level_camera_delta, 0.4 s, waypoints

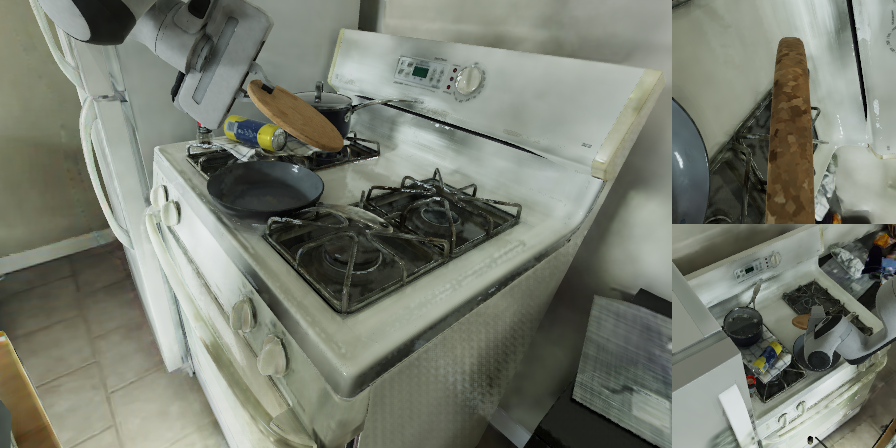R -109 123 592, 86 51 -3, 51 -86 0, 11. Camera 323, 3 53 85, 100 -6 0

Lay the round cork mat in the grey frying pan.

R443537480502492498489
